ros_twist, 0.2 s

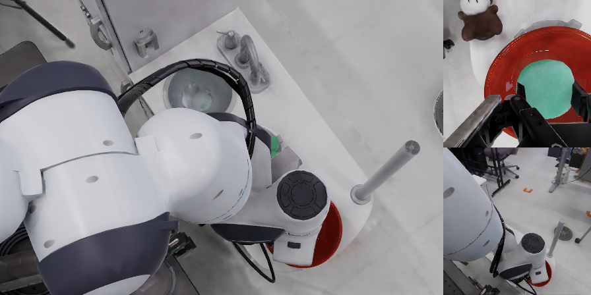R 567 -174 100, 8 -3 -100, 99 9 8, 50. Camera 373 -220 1232, 13 21 -97, 85 -53 0

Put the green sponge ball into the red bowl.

twist: {linear: {x: 0.001, y: -0.004, z: -0.027}, angular: {x: 0.00, y: 0.00, z: -0.04}}
gripper: {position: 0.011}
